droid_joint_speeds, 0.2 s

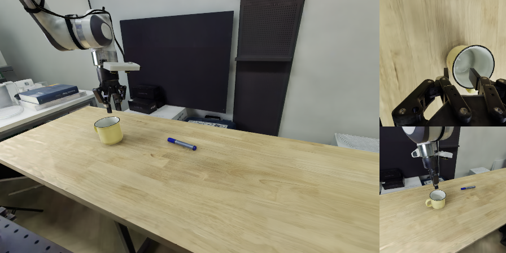R joints 14 47 5 -89 -6 123 -58, 611 206 121, -20 -7 -98, -97 17 18, 42. Camera 78 -342 392, 81 34 -47, 35 -93 -6

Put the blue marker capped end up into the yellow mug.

[-0.06, -0.12, -0.14, -0.28, -0.16, 0.25, 0.01, 0.53]
